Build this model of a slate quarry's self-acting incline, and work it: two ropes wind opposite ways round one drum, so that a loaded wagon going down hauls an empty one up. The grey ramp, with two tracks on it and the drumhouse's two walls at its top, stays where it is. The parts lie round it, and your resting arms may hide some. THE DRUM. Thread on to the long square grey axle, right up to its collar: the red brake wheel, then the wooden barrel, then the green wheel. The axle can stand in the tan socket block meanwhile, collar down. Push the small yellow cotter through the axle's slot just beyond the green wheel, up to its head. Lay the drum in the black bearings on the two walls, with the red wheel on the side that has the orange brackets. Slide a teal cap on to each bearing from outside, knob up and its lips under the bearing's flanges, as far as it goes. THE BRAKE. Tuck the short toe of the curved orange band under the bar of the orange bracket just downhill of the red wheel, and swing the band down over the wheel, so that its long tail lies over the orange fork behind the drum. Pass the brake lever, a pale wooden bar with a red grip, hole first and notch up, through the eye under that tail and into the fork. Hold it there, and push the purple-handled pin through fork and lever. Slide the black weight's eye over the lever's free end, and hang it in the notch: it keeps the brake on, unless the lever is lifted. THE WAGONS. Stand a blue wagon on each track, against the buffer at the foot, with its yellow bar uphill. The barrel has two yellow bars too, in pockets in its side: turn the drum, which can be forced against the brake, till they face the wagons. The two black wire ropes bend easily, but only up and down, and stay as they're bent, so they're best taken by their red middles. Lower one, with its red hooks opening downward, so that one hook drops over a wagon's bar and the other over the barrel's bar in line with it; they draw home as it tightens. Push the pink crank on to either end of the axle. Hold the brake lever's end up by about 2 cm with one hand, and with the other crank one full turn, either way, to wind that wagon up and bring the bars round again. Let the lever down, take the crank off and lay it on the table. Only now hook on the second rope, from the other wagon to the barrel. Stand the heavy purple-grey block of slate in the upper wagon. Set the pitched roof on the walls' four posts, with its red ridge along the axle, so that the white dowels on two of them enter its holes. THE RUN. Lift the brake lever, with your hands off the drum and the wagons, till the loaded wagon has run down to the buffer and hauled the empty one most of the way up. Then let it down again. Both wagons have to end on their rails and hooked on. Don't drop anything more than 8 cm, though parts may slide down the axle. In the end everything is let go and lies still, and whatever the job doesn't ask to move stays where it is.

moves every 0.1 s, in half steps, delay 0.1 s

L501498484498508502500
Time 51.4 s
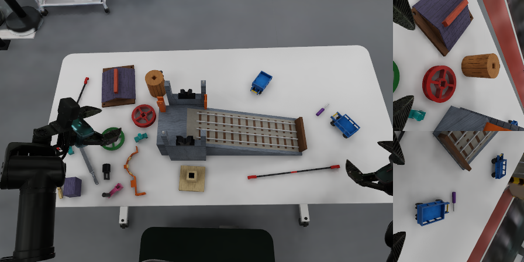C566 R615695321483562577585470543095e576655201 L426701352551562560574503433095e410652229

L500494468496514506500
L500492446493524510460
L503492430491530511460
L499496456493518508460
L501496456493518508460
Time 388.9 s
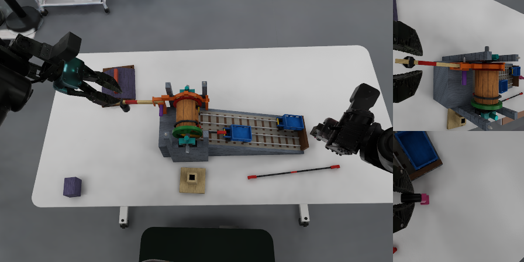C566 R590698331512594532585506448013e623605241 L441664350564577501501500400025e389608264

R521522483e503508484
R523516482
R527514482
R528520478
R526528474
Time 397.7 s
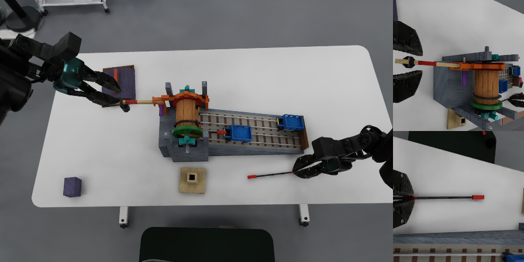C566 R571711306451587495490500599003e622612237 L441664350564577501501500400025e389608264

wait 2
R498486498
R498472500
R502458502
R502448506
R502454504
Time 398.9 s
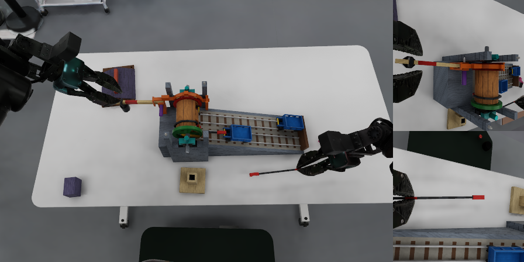C566 R571700305451587495490500599003e625606234 L441664350564577501501500400025e389608264

R502496502
R502496502
R500496502
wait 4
R485490513500498504497 L491504487496494498500
R470478526501498510497 L484508477494486498500
R457468541503500512497 L472512466492480497500
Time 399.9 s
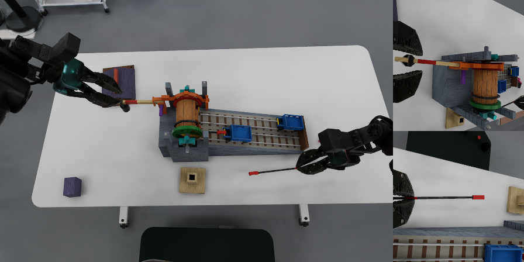C566 R569698307449586494489500599003e624607235 L440665349565576502504499400025e387608262

R457464543501500512497 L473512460490478497500
R455464543503498512497 L471514462490478499500
R457468545503500512497 L473512462492480499533
R455466545501500514497 L473512460492478499533
R453464547501500514497 L471514458492476499524
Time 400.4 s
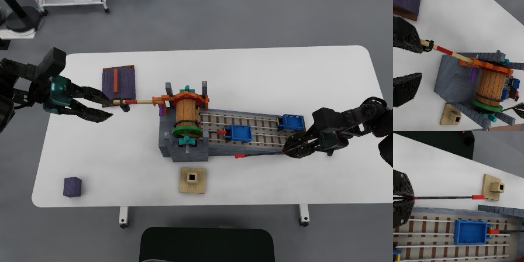C566 R558690317440580495488498599003e621611242 L434668340565575509524491403041e379606251

R472478530501500508497 L482510473494488500509
R472482532502502506497 L482510473494488502500
R463478541499504508497 L478510468494480502500
R450468551501504512497 L471512458494476502500
R472480532501504508497 L482510473496486500500
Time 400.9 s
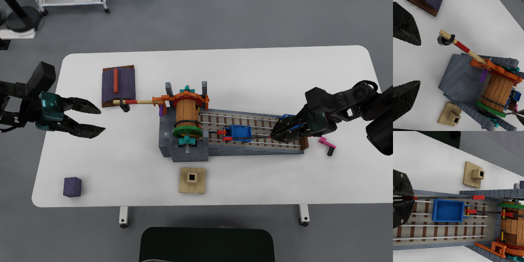C566 R550684326434575496490497599003e616614248 L429670333564576516538487409057e374601242

R472486532500504506497e476520520 L480512469494486502500
R461484545497506508497e466524530 L477512462494478502500
R448480548497506512497 L469514456494476502500
R455486547497508510497 L466518447494472502500
R455494547497508510497 L462522439496468504500
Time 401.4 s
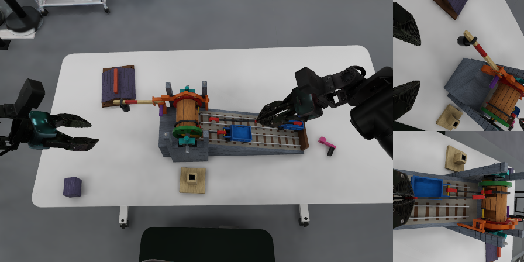C566 R539678337428569498495497600003e609619256 L423672324559576526557483420057e369592231

R468498530498506506497 L471520452496480504500
R479506519496504504497 L471520450496480504500
R481512515496504504497 L468520446498470502500
R481510509 L471520452496478502500
R492506503 L473522450498478504500
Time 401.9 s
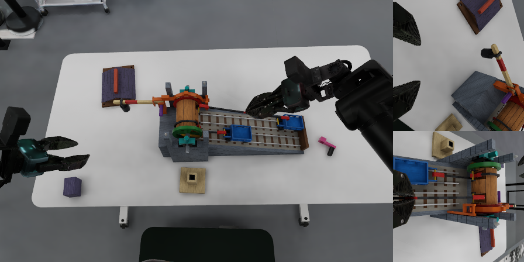C566 R532679343424565500500500600003e602621261 L415676313550578538575484436057e368577220

L468520448502468504500
L475518452498480504500e509454483
L477520454498480504500e509460487
L469520452504468506500
L464530437502464506500
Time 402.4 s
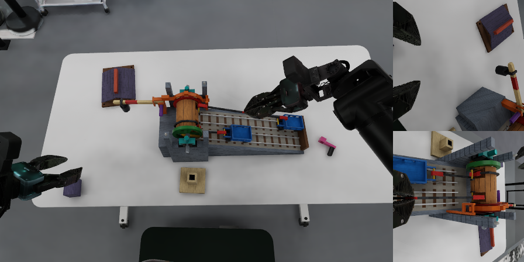C566 R531679344424565500500500600003e602621262 L408680304536578551588489454057e370567214

L466530439500464504500
L470528448502464506500
L475526454502468506500
L490520465500480502500
L490518475500482504500
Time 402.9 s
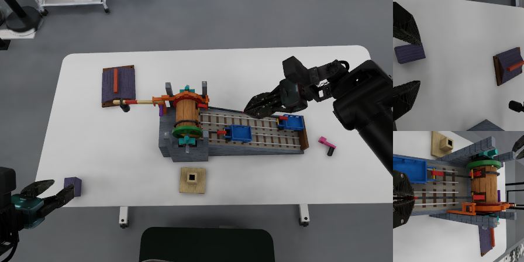C566 R531679344424565500500500600003e602621262 L400686293515578561598495483057e371563210

L489518483500478504500
L495518482500482502500
L499512486500488502500
L499512490500490502500
L498512494502488502500
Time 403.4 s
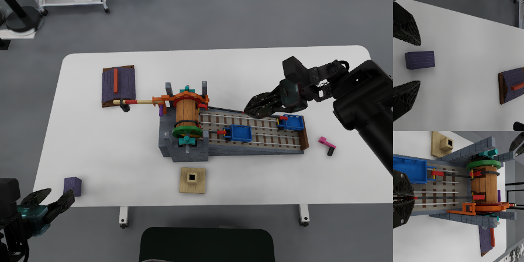C566 R531679344424565500500500600003e602621262 L397689290502577563600499499057e370566210

L498516494502488502500
L500514494500490500500
L500512496500490500500
L496512498500490502500
L500508496
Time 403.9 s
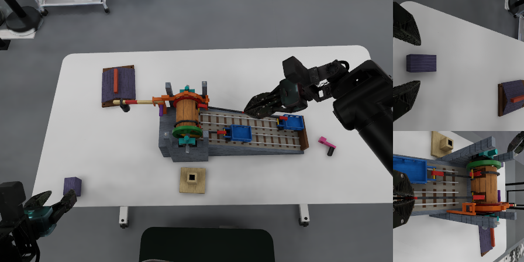C566 R531679344424565500500500600003e602621262 L396692289494576564600500509057e369570211

hold
hold
hold
R498506500
R496514500500500504497
R492518497
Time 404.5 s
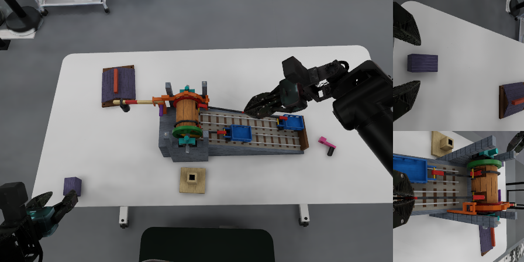C566 R531680344424565500500500600003e601622262 L396693289493576564599501510057e369572212

R494518498
R494512498
R494512498
R494514498
R494514498
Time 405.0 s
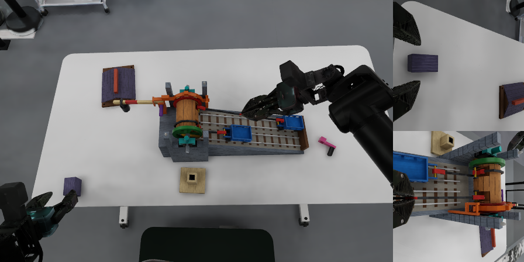C566 R530683344423564500500500600003e600623262 L396693289493576564599501510057e369572212

R496514498
R498508498
R500504498
hold
hold
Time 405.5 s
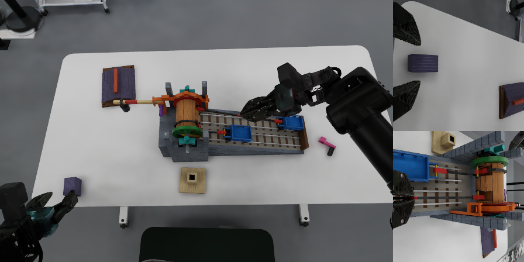C566 R529685344423564500500500600003e599624262 L396693289493576564599501510057e369572212

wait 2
R498502498500500500514 L499516510
R500502498500500500513 L499532518
R518484499500500500510 L500538524
R536468501 L498536528502500500500
R554456502500506498500 L498528524
R558452500498510500500 L499522518
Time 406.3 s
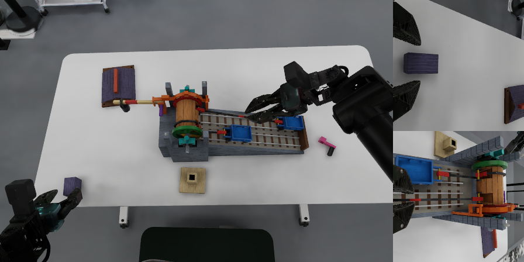C566 R533682343423564500500501600014e602622261 L396701292493577564599501511057e368580215

R540466499498508500500 L499510514
R543476491496514498500 L499508514
R551472482494520500500 L499510516
R551476486496516498500 L501510512
R547480481496518498500 L501504508502500500460
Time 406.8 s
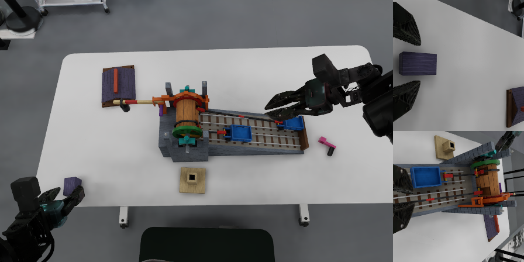C566 R546674341424565507513505599014e612617253 L395704294493577564599501511057e368584217

R552478474494522498500 L502500506502500500460
R560480474494522498500e540478445 L502500504500500500460
R554478472498524498500e538474441 L502490504500500500465
R556480468498526498500 L500480502500500500465
R554482468498524496500 L500474504502500500465
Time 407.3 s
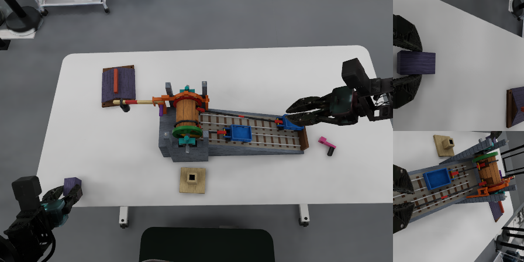C566 R559669335428566520533508594014e622609240 L395704294492577563599501511036e368584217

R555484466498526496500 L501462512
R557484460500528498500 L503454514
R548488467500522498500 L501458514
R549492463498524496500 L499464514
R553486462502530496500 L501468512
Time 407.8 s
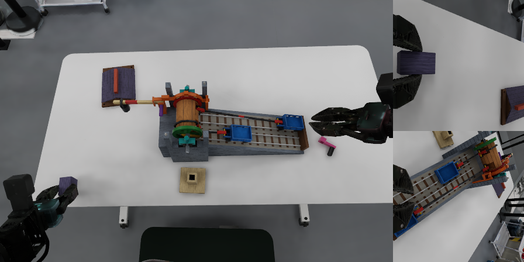C566 R573664328436567537555507583014e629591225 L395697294492577563599501512036e368578215

R545496465500520494500 L501472512
R541502463498520496500 L503482512
R538492467500524498500 L501490512
R541496465498522496500 L501492512
R520496479500512498500 L501490512
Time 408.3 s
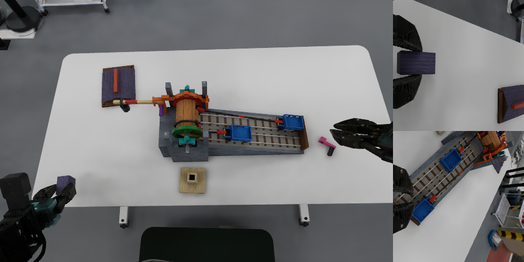C566 R584661321448568552572503569014e629568217 L395695294492577563599501512036e368575213

R515496485502508500500 L501490512
R517494487502510500500 L501494508
R519496485500512498500 L502496504
R515494489500510498500 L502498502
R511494489502508500500 L502498502
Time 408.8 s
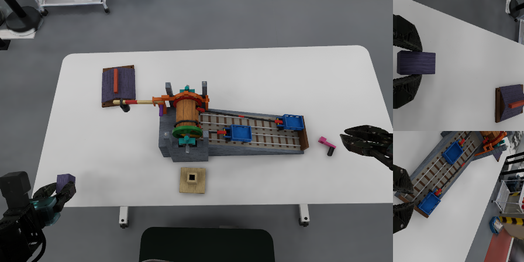C566 R589660317454568557579502561014e627561214 L395694295492576564599501511036e368575213

R504496494
R507498492500504500500
R508496495500506498500
R511496493500506498500
R507496492500504500500
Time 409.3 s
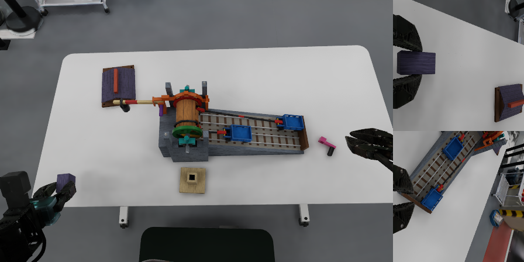C566 R591659316457567560582500558014e626558212 L395694295492576564599501511036e368575213

R504496496
hold
hold
hold
L514494501502508500490
L528486502506516498490
